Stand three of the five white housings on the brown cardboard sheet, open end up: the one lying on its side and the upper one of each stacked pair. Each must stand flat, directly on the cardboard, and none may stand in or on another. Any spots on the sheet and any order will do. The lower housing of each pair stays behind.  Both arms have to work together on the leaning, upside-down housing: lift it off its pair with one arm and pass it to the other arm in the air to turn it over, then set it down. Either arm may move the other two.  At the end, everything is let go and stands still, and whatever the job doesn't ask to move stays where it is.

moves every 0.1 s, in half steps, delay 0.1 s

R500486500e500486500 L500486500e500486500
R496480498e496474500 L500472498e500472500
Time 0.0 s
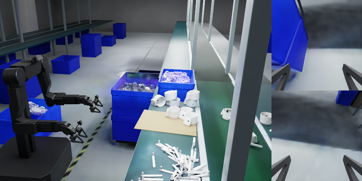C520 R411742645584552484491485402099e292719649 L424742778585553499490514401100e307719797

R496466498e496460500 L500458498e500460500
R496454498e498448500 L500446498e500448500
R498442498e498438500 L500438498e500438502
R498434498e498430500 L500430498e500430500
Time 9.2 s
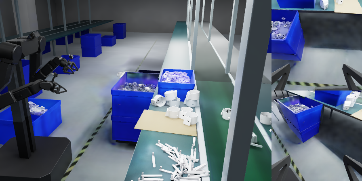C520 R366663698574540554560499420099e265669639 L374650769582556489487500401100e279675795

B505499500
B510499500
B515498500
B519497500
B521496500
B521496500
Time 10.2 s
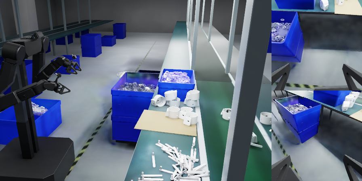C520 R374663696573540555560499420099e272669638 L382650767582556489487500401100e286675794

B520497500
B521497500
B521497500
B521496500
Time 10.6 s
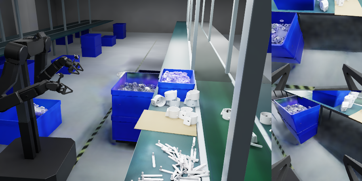C520 R378663695573540555560499420099e277669636 L387650766582556489487500401100e291675792

B521496500
B520496500
B520496500
B520496500
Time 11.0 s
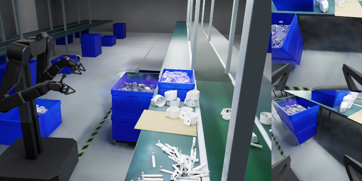C520 R383663694573540555560499420099e282669635 L391650765582556489487500401100e296675791

B520496500
B521496500
B521496500
B521496500
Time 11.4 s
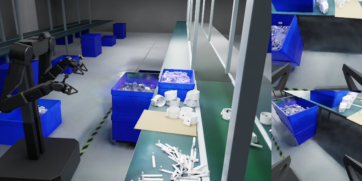C520 R388663692573540555560499420099e286669634 L396650764582556489487500401100e301675790

B521496500
B520496500
B520496500
B520496500
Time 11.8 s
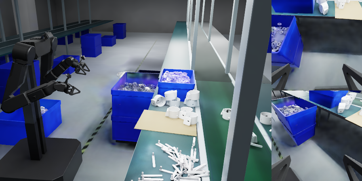C520 R393663691573540555560499420099e291669633 L401650762582556489487500401100e306675789

B520497500
B520497500
B521497500
B521496500
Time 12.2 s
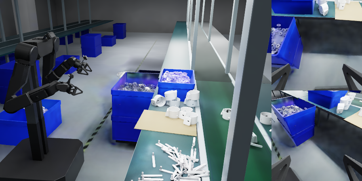C520 R398663690573540555560499420099e296669631 L406650761582556489487500401100e310675787

B521496500
B521496500
B520496500
B520496500
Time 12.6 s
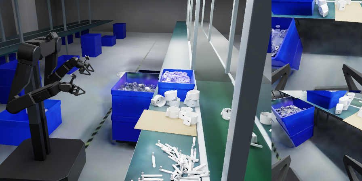C520 R402663689573540555560499420099e301669630 L411650760582556489487500401100e315675786

B520496500
B520496500
B520496500
B521496500
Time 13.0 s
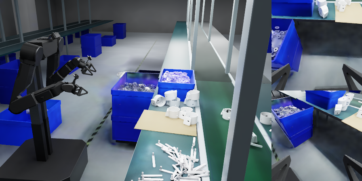C520 R407663687573540555560499420099e306669629 L415650759582556489487500401100e320675785

B521496500
B521496500
B521496500
B520496500
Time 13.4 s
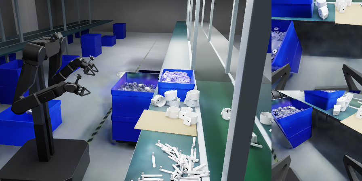C520 R412663686573540555560499420099e310669628 L420650757582556489487500401100e325675784

B520496500
B520497500
B520497500
B521497500
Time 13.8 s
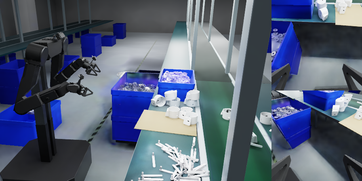C520 R417663685573540555560499420099e315669626 L425650756582556489487500401100e330675782

B521496500
B521496500
B521496500
B520496500
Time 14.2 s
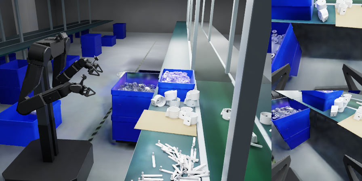C520 R422663684573540555560499420099e320669625 L430650755582556489487500401100e334675781

B520496500
B520496500
B520496500
B520496500
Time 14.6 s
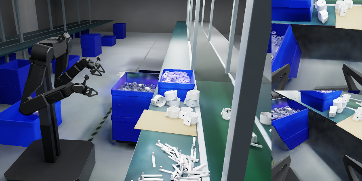C520 R426663682573540555560499420099e325669624 L435650754582556489487500401100e339675780

B521496500
B521496500
B521496500
B521496500
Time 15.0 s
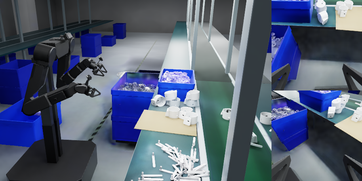C520 R431663681573540555560499420099e330669623 L439650752582556489487500401100e344675779

B520496500
B520497500
B520497500
B520497500
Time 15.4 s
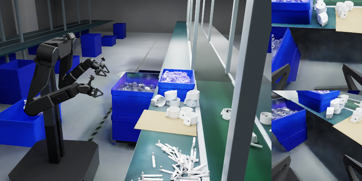C520 R436663680573540555560499420099e335669621 L444650751582556489487500401100e349675777

B521496500
B521496500
B521496500
B521496500
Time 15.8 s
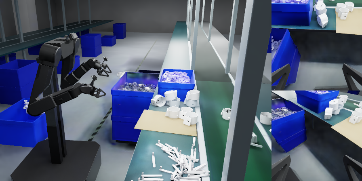C520 R441663679573540555560499420099e339669620 L449650750582556489487500401100e354675776

B520496500
B520496500
B520496500
B520496500
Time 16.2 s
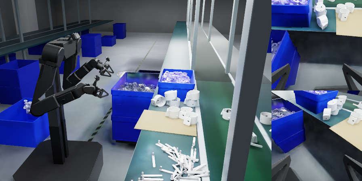C520 R446663677573540555560499420099e344669619 L454650749582556489487500401100e359675775

B520496500
B521496500
B521496500
B521496500
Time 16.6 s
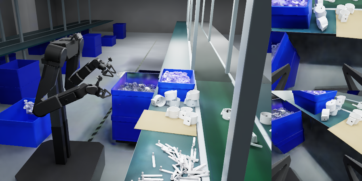C520 R450663676573540555560499420099e349669618 L459650747582556489487500401100e363675774

B521496500
B520497500
B520497500
B520497500
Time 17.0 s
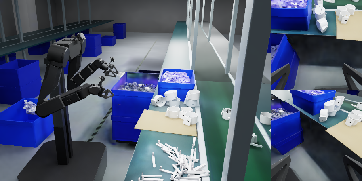C520 R455663675573540555560499420099e354669616 L464650746582556489487500401100e368675772

B520496500
B520496500
B521496500
B521496500
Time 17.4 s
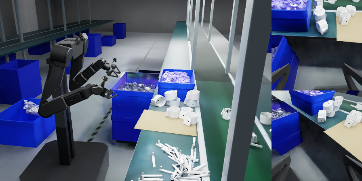C520 R460663674573540555560499420099e359669615 L468650745582556489487500401100e373675771

B521496500
B521496500
B520496500
B520496500
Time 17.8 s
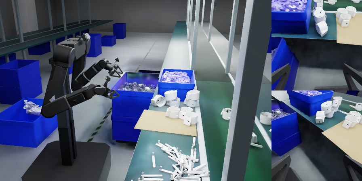C520 R465663672573540555560499420099e363669614 L473650744582556489487500401100e378675770

B520496500
B520496500
B520496500
B521496500
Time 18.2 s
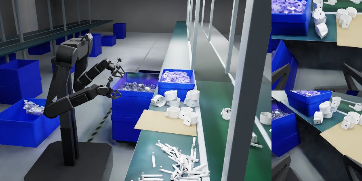C520 R470663671573540555560499420099e368669613 L478650743582556489487500401100e383675769

B521496500
B521497500
B521497500
B520497500
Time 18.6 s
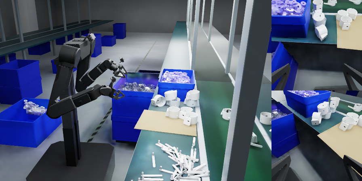C520 R475663670573540555560499420099e373669611 L483650741582556489487500401100e387675767

B520496500
B520496500
B520496500
B520496500
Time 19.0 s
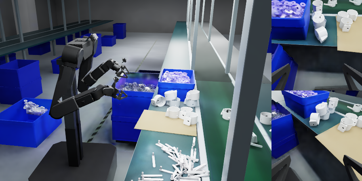C520 R479663669573540555560499420099e378669610 L488650740582556489487500401100e392675766

B521496500
B521496500
B521496500
B521496500
